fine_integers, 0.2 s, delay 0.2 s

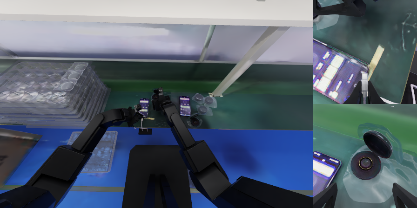R 543 11 56, 74 30 -61, 37 -93 -1, 71. L 422 117 42, 29 -64 -71, -91 -42 0, 8. Base. Camera 218 26 569, 49 0 -87, 1 -100 1
54262,1059,5597,-26186,-4949,-12935,7075,42227,11734,4174,21703,-13940,8931,783,0,0,0

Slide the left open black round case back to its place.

54799,2029,5294,-26060,-5179,-12956,7226,42227,11734,4173,21712,-13939,8915,0,-6,11,1
